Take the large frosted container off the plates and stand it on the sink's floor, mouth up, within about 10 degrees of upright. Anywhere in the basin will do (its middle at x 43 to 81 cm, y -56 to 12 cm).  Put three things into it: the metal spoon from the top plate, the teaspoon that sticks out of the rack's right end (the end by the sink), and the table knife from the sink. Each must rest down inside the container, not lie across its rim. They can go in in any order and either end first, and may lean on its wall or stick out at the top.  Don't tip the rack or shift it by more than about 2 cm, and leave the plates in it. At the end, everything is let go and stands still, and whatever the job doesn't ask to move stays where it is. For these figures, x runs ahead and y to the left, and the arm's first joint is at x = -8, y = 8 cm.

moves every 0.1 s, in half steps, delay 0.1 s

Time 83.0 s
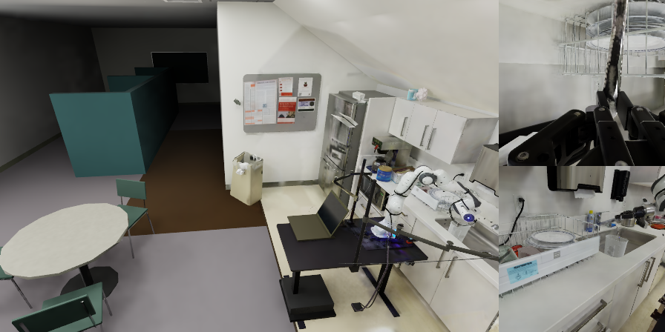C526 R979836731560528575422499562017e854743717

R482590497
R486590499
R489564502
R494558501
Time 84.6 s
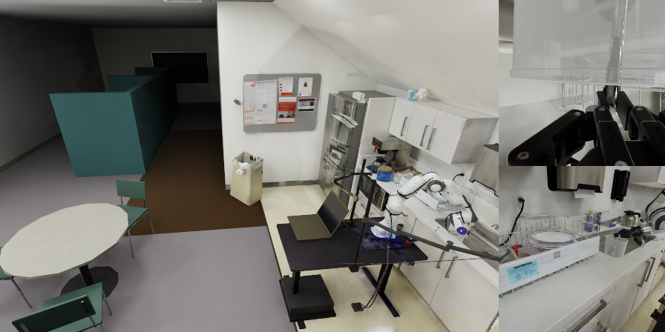C526 R976866730560527576422499562017e868754709

R503506501
hold
hold
R501498502500500500515
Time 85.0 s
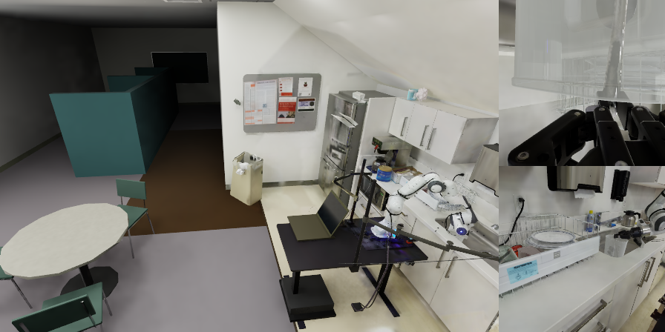C526 R976867730560527575422499562017e869755708

R498498501500500500515
R497500499500500500515
R497500499500500500506
hold
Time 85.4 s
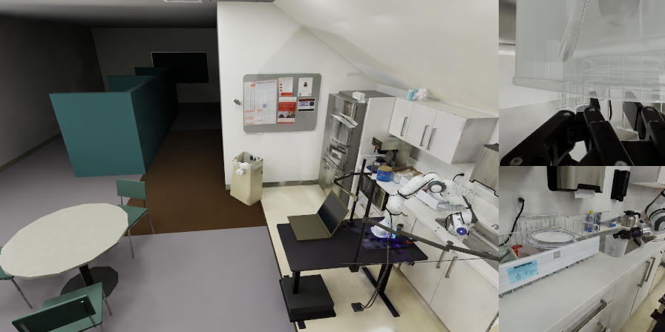C526 R976867730560527575422499562032e869755708

hold
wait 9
R489466490
R483432480
R475400471
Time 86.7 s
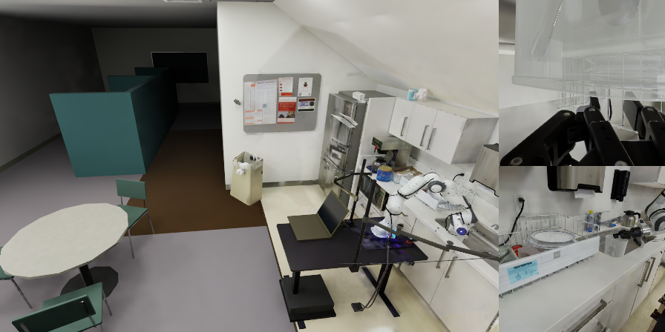C526 R976865730560526575422499562032e867754709

R465380465
R458372465
R453372465500500507500
R460410477500500507500
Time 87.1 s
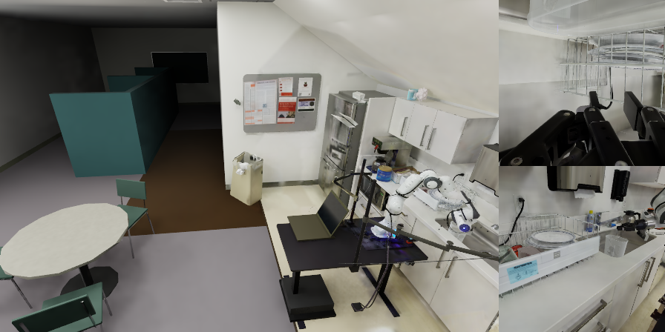C526 R974848724561525575422501563032e859748712

R468448489500500507500
R474482499501498509500
R480500503501498509500
R487504501502498508500
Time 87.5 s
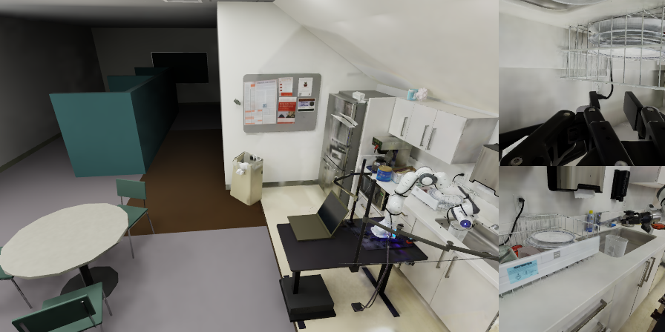C526 R972841723562526575423502563032e853744715

R488500500502498508500
R492498498
R495496496
R499494498
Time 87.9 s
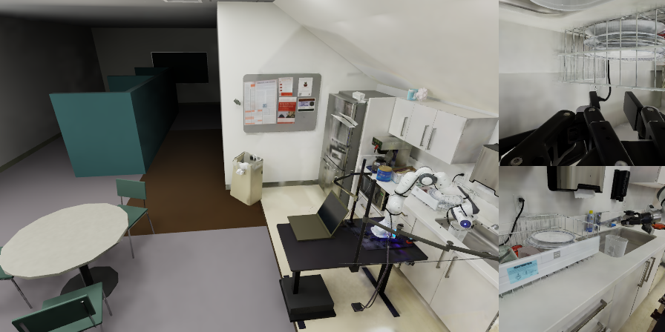C526 R970842723560527575422498563032e853744715

R500494500
R501496502
hold
hold
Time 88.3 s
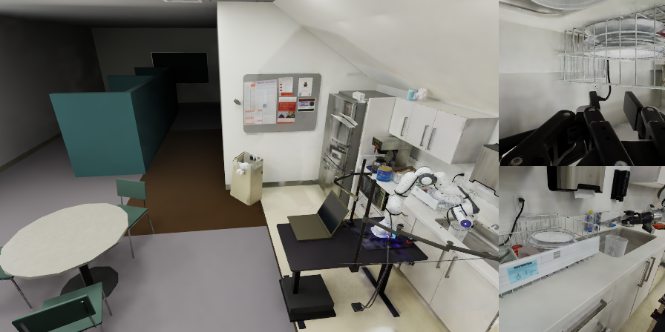C526 R970841723560527575422498563032e852743715

hold
hold
hold
hold
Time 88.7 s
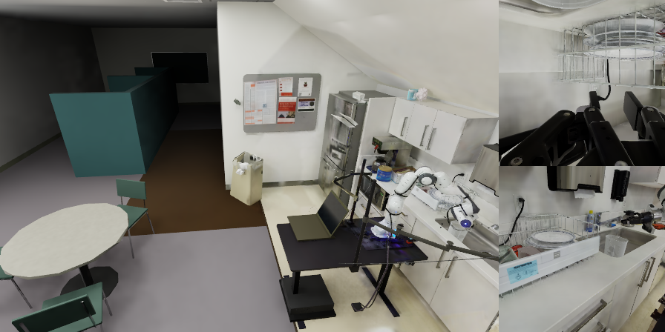C526 R970841723560527575422498563032e852743715

hold
hold
hold
hold
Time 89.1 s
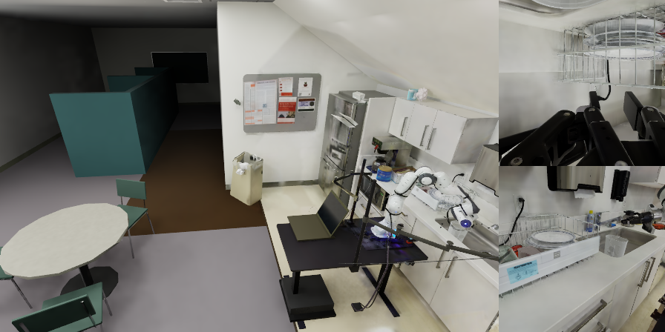C526 R970841723560527575422498563032e852743715

hold
hold
hold
hold
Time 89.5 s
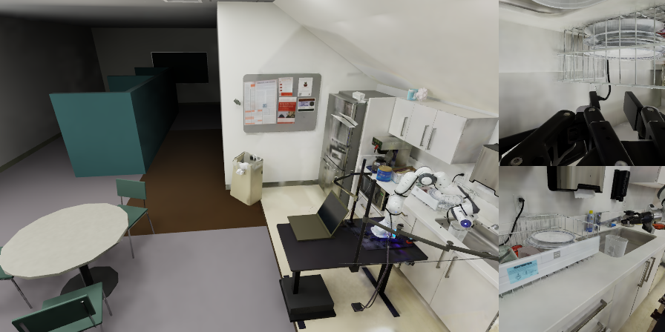C526 R970841723560527575422498563032e852743715

done
